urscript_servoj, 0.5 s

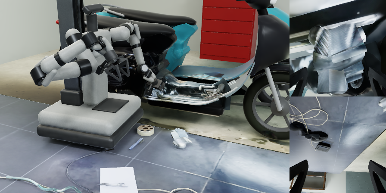R joints 50 77 112 -142 16 -67 -88, 278 -261 474, 58 -5 -81, 3 100 -3, 89. L joints -12 95 -66 -109 -52 39 -39, 195 572 140, 8 68 -73, -96 24 12, 90. Camera 848 -1605 905, -31 89 -34, 94 33 0
servoj([0.8734, 1.3449, 1.9555, -2.4782, 0.2781, -1.1756, -1.5299]) # right
rq_move(3) # right
servoj([-0.2059, 1.6656, -1.1566, -1.9087, -0.9006, 0.6870, -0.6846]) # left
rq_move(1) # left

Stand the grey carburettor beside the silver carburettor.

servoj([-0.1908, 1.6431, -1.1358, -1.8673, -0.8866, 0.6666, -0.6694]) # left
